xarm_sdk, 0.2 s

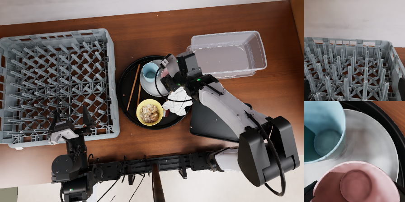R 380 -100 85, 45 32 -83, 58 -81 0, 75. L 242 275 203, 99 16 -6, 16 -99 0, 94. Camera 143 3 778, 18 -2 -98, -11 -99 0
right.set_servo_cartesian([379.7, -99.8, 84.5, -179.7, -33.6, 35.3])
right.set_gripper_position(675)
left.set_servo_cartesian([242.3, 275.4, 202.7, 177.9, -86.4, 11.1])
left.set_gripper_position(850)

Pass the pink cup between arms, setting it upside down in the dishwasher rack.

right.set_servo_cartesian([379.6, -99.7, 84.5, -179.7, -33.7, 35.3])
right.set_gripper_position(453)
left.set_servo_cartesian([242.3, 275.4, 202.8, 178.0, -86.4, 11.0])
